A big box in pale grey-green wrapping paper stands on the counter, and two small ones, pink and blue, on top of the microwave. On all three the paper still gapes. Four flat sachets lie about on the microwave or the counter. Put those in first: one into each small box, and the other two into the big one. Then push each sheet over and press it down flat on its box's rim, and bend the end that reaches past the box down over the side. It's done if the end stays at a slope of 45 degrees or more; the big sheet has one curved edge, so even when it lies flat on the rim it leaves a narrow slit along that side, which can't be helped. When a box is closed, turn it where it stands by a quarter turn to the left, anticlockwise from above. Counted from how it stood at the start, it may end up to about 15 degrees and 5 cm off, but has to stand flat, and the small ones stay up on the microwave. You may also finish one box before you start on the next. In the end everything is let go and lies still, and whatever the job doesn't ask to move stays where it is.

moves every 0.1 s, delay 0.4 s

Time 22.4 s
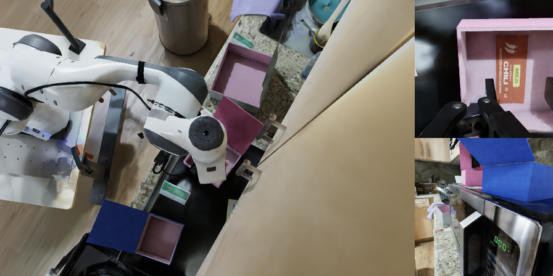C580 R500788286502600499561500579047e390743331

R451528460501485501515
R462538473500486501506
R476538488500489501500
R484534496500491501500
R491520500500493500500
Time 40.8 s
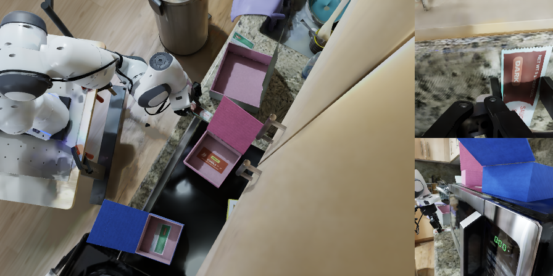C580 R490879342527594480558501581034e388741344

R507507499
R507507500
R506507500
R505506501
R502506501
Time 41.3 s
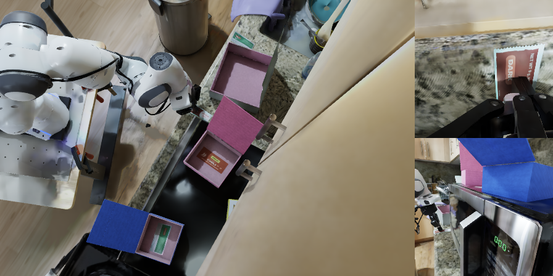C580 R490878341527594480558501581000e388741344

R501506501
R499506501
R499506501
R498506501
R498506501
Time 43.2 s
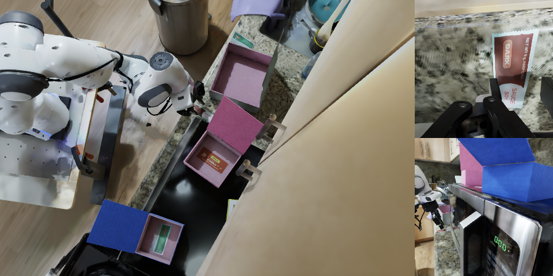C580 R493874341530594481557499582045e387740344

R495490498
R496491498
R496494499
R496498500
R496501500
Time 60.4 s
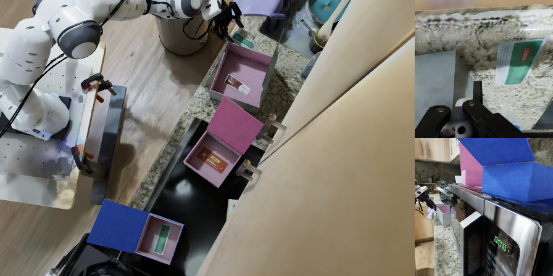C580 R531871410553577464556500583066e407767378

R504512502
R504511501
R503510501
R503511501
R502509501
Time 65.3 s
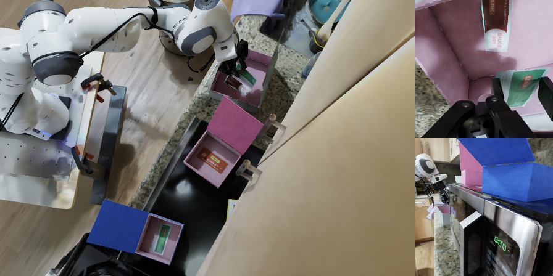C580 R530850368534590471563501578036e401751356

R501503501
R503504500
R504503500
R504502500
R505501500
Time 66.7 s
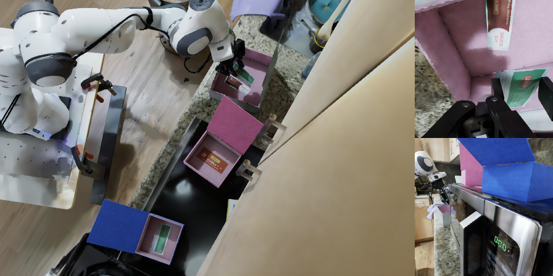C580 R528847367535590473561500579036e398749354

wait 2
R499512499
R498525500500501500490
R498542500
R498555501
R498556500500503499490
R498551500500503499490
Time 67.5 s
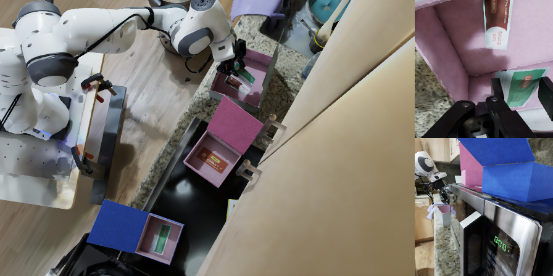C580 R529848368535590473561501579036e399750355

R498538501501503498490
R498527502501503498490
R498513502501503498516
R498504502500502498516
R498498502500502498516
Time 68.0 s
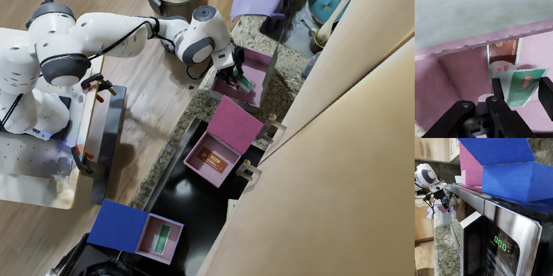C580 R529867367534590472561502580036e405755356

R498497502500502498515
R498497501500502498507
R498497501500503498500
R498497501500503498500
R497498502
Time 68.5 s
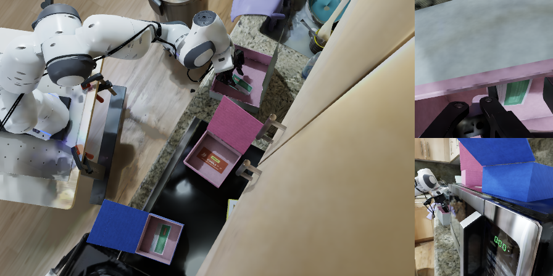C580 R529872367534590473561501579048e408758357

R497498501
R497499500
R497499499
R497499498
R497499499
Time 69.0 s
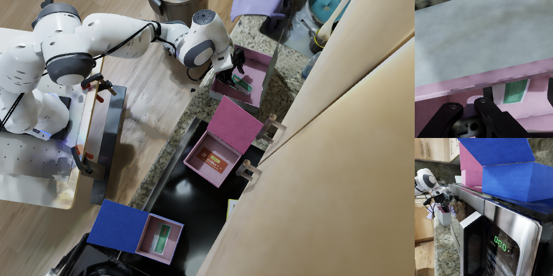C580 R529872368535590472562500578051e407758358

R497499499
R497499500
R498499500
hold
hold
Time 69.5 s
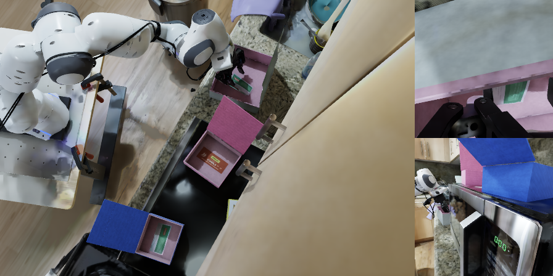C580 R529872368535589472563500578051e407758358

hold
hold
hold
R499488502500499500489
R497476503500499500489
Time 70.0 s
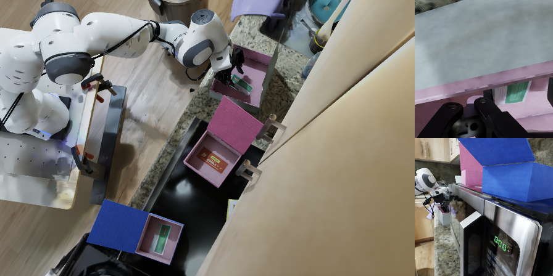C580 R528871368535589472563500578051e407757358

R494458505500499500474
R490444506500499501483
R489429505499498502463
R490420504499497502473
R496412501499495501480
R503409498498494501490
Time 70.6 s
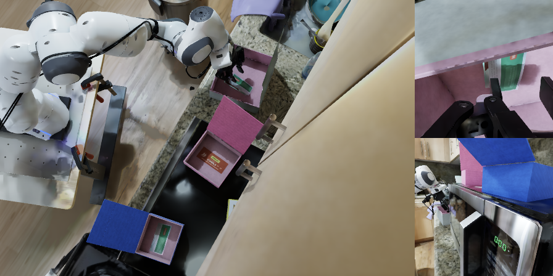C580 R529865369537589472563498578033e404754357

R512408496498492500500
R519409495498491500500
R526412494498490499500
R531415492497490499500
R537426490497490499500
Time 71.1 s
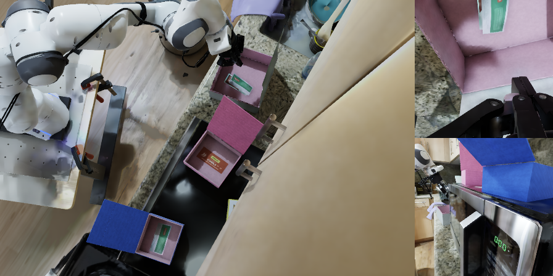C580 R529833369541587472560498580000e393745354

R541436490497490499500
R548457489497490499500
R556476488497490499500
R559502488498491500500
R559519489498491500500
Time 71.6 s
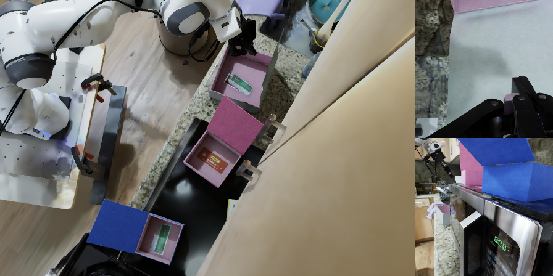C580 R537798365550582472552498586000e390743352

R545530495499492500500
R531534502499493500500
R504534512501494502500
R482531519501495503500
R461528523503496507500
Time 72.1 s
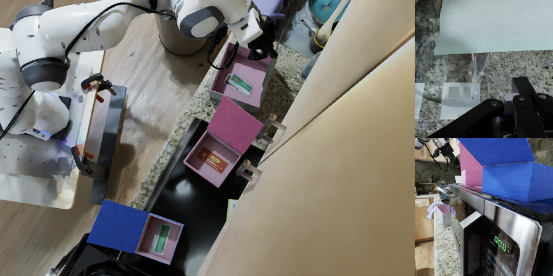C580 R551790357555579473544500590000e397748351

R446524525503498509500
R438524525505499511500
R433526524505500512500
R433532522506500514500
R434537520506501514500
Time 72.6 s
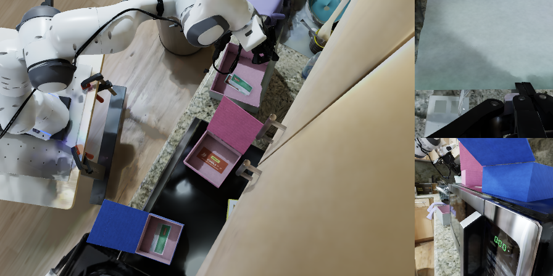C580 R551801361554581476540501592000e399749351

R439543519507501515500
R443548518507501515500
R449551517507501515500
R453553516506501515500
R458555515506501514500
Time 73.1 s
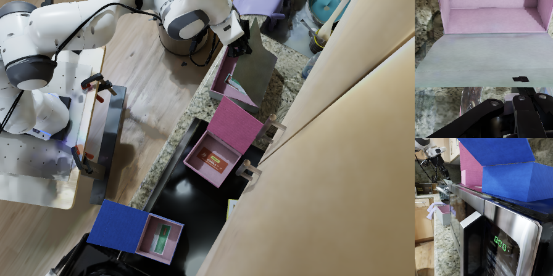C580 R532811370544588481538501592000e389742351

R462556515506500513500
R466556515506500512500
R470557515507500511500
R478555514506499509500
R485553513505499507500
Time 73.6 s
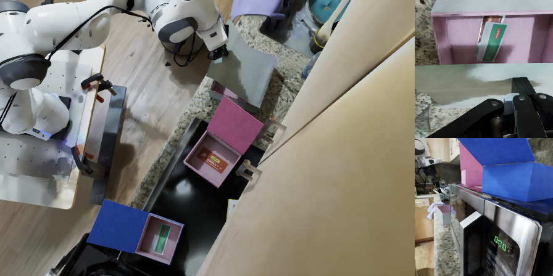C580 R515830376529595486539502592000e385740351

R493549510504499505500
R499545509504499503500
R507539506503499502500
R514534503503500501500
R518528501
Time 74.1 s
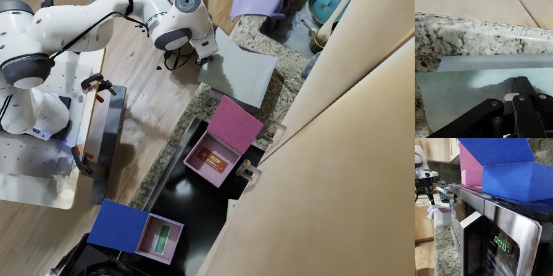C580 R503850379518598490540502592000e387741351

R520525499
R518517499
R517511501
R515507502
R514504503
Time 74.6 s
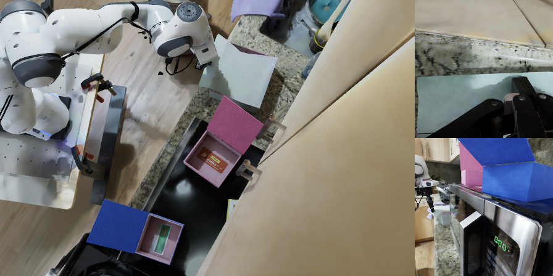C580 R503862380516598491539502592000e391744352

R513504503
R513504503
R511504502
R508504502
R504503501
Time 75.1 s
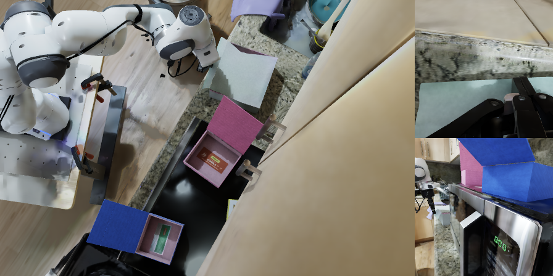C580 R504865379516598492539501592000e394745353

hold
hold
R497498500
R497498500
R497498500
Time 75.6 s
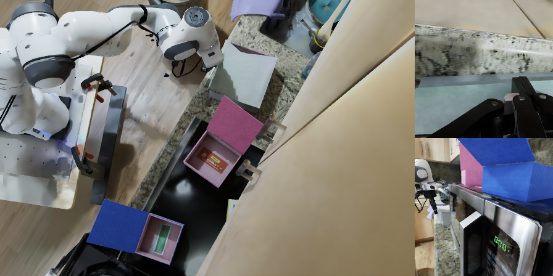C580 R508866380516598493540500592000e396747353

R497498500
R497498500
R497498500
R497498500
R497498500
R497498500
R497498499
R497498499
R498499499
R498500499
R498501499
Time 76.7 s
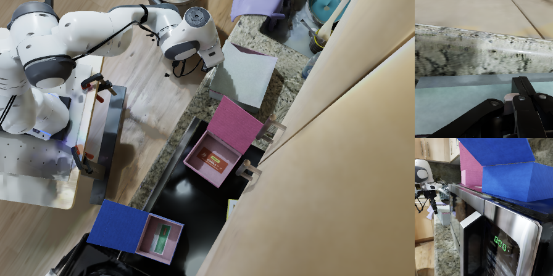C580 R508866380516598493539500592000e397748353

R498501499
hold
hold
hold
hold
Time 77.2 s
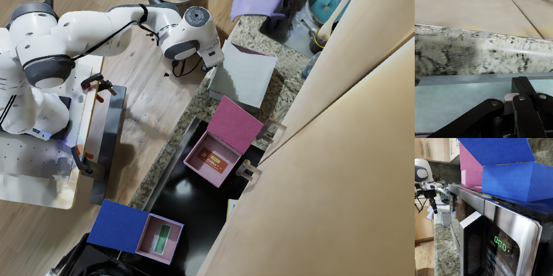C580 R508866380516599493539500592000e396747353

hold
hold
hold
R493496502
R486491503
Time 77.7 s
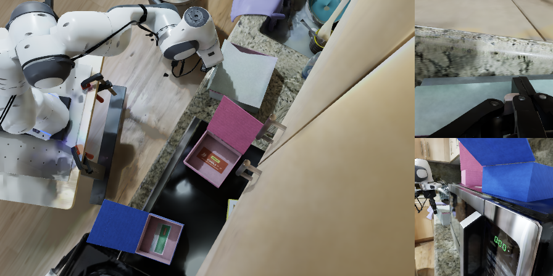C580 R507866380515599493539501592000e396747353

R482480495499500499500
R480470486497500498500
R490463468495499497500
R499460451493499497500
R517467434491499497500
R532476423490498497500
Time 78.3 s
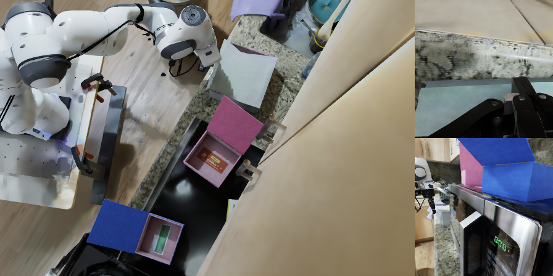C580 R504863379516599493539500592000e393745352

R545489420489498498500
R556499420489498498500
R565512427489498499500
R572524433488497499500
R573534446489497498500
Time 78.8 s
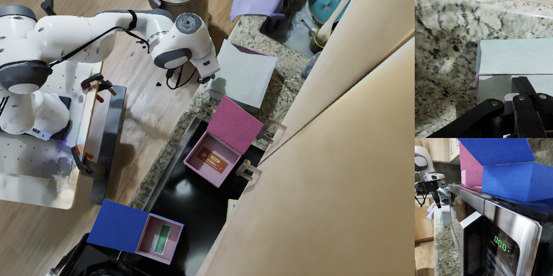C580 R506850360520597487539505592000e387741348

R573540457491496498500
R566538474493496497500
R560534485494495496500
R550524503495495497500
R542516517496495497500
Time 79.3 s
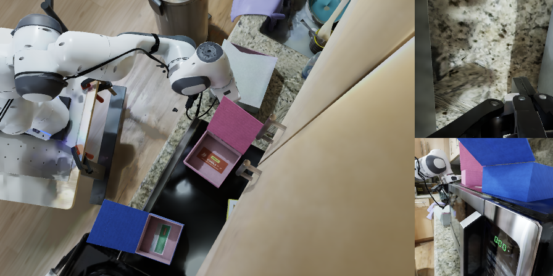C580 R523853334522595477538513591000e398747344

R542509528497490498500
R542505536497485498500
R544505540497480499500
R544506542497478499500
R543508545497476500500
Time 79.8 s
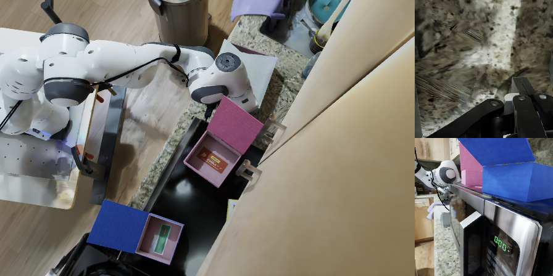C580 R537862331525594475535515592000e410759344

R541510547497475500500
R538511548498475500500
R535511549498475500500
R530511548498477500500
R527510546499478501500
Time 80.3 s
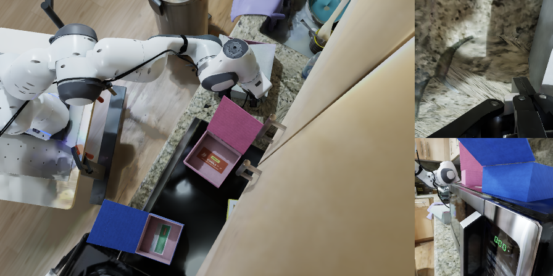C580 R549861346532593481512516598000e415765346

R522511542499480501500
R519510539499482501500
R516511531499485500500
R514511525499488500500
R511512515499493500500
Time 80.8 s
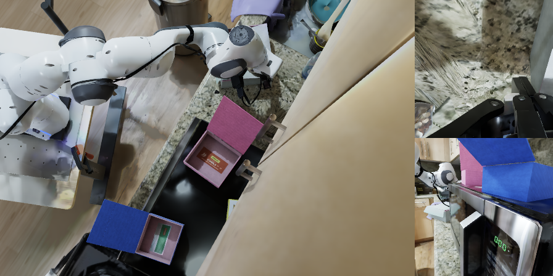C580 R557861364537593491483517597000e420772348

R509511508499496501500
R507511504
R506511502
R506511502
R506511502
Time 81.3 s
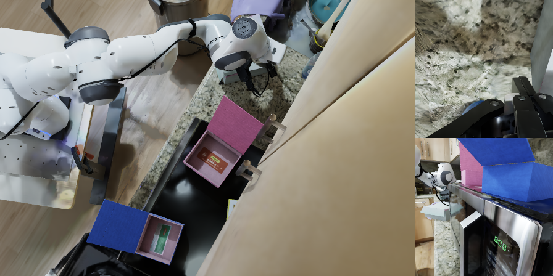C580 R561861373538592496469517593000e423777349

R505509502
R505506502
R503502501
R502499500
R500497500
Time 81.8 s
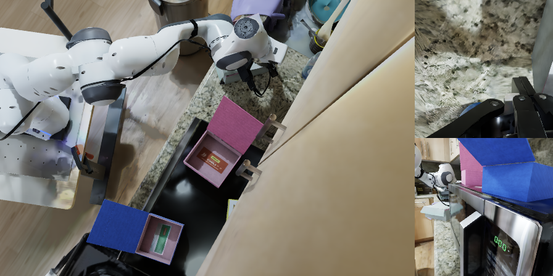C580 R561862374537593496467517593000e423779350

R499497500
R499498500
R498499499
R498500499
R498500499
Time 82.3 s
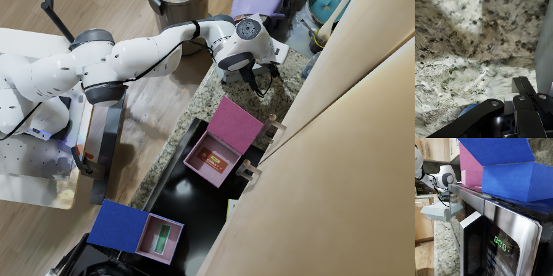C580 R563864374537593497467517593000e425782350

R498500499
R498500499
R498500499
R498500499
R498500499
R498500499
R498500499
R498500499
R498499499
R499498499
R499498500
R499498500
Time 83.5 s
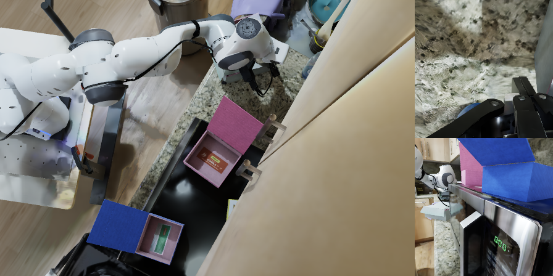C580 R563864374537593496466517593000e425782350

hold
hold
hold
hold
hold
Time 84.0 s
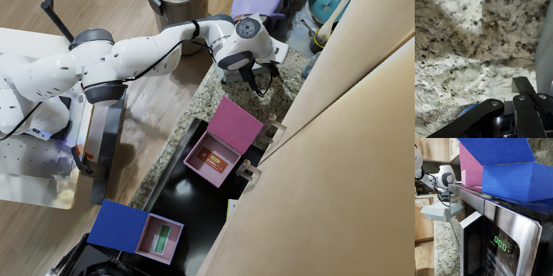C580 R562864374537593496466517593000e424781350

hold
R507496495
R513492490
R510481487
R505472487502500502500
R491470499502499504500
R479468512503498505500
R461474537505498507500
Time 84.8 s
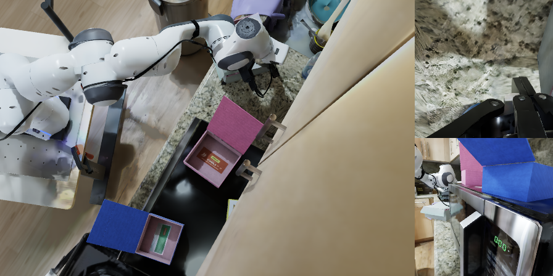C580 R563862373537593495468518593000e424780350

R446481554505498508500
R434489567505499509500
R427495573504500509500
R423499573504501509500
R422500571504501509500
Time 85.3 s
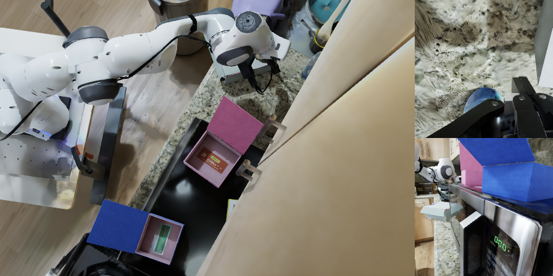C580 R560852375536593496468516593000e421775350

R421503565504501509500
R421505561504501509500
R426514550504501509500
R431522542504501508500
R445529524504501507500
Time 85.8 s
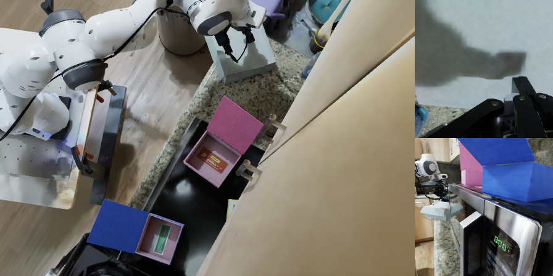C580 R537850403528596500467510594000e412762356

R458533512505501505500
R477527495505501504500
R491518485505500502500
R500506473504496501500
R504498467504491501500
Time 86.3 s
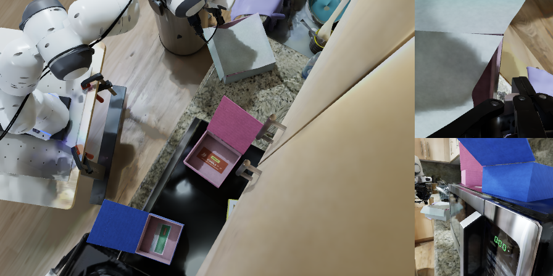C580 R512858421519598501467505594000e404755360

R504494460504482501500
R503492456504476500500
R504493453504473500500e493489475
R506493453503472500500
R508493460503473500500
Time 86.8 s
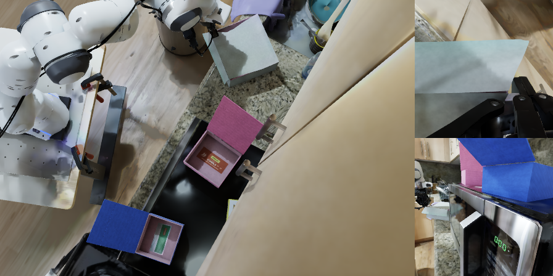C580 R508866412516599503465503594000e403753356

R511493466503475499500
R511493478504479499500
R510493486504483499500
R508494497504488499500
R506494504504492500500
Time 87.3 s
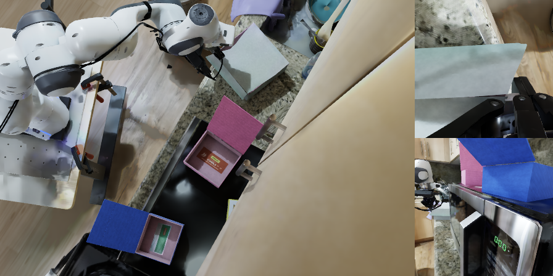C580 R508866391513599507441502580000e401750348

R505494508504494500500
R505494509504495500500
R505494509504496500500
R506494508504496500500
R506494506503497500500
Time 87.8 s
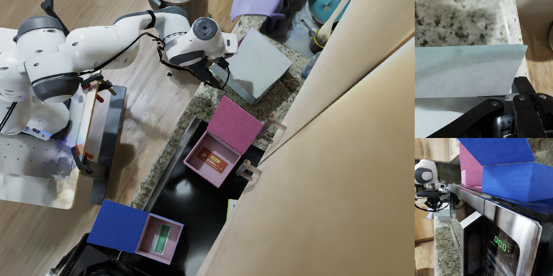C580 R510866384512599509430502572000e401750344

R506495504
R505497503
R503499502
R502502502
R501503501
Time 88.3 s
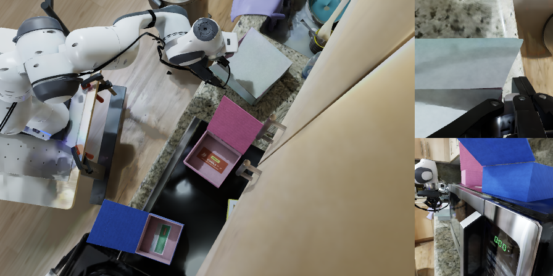C580 R510865386512599512428500570000e401750344

R501503501
R501503501
R501502501
hold
hold
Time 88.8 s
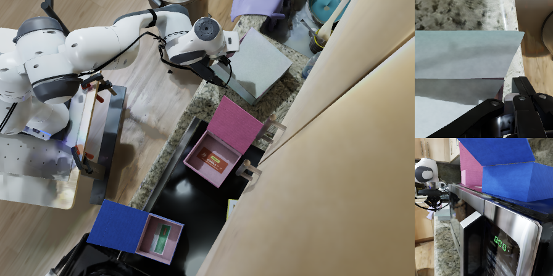C580 R511863386512599513428500569000e401750344

hold
hold
R493497503
R485495506
R488492519499501498500
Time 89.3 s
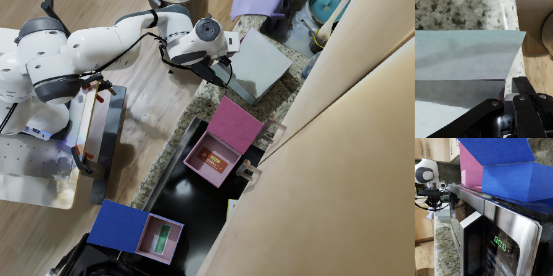C580 R511864386511599513428499569000e402750344

R492490530499502496500
R511489546499503493500
R531489558499504490500
R554492565499505489500
R570499568499506488500
R581506560500506488500
R586511552499506489500
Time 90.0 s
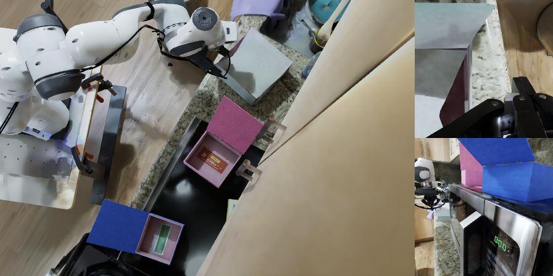C580 R510862397513598514427500568000e402751347

R584513531499506490500
R581513514499506491500
R564512496499505492500
R548511484499504493500
R521508477499501494500
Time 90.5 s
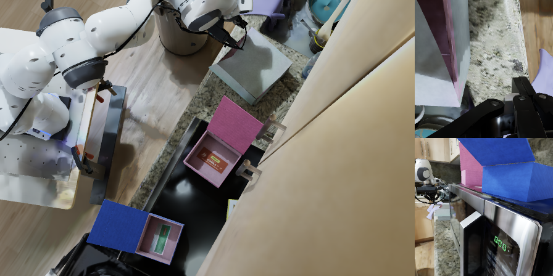C580 R532859419526595513430510570000e413764357

R499503474499498496500
R478499474499491496500
R460497473499484497500
R446495470498478498500
R436494465498475499500
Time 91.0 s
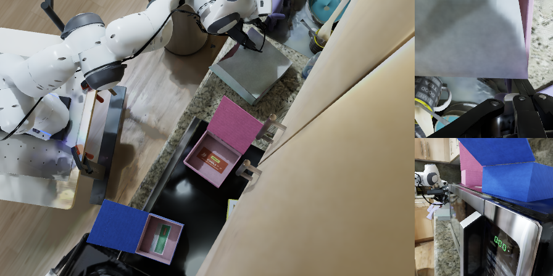C580 R549864417533593513434513574000e421778360

R436495462498476499500
R439496462498477499500
R449497468498482499500
R457498474498486499500
R469498484498492499500
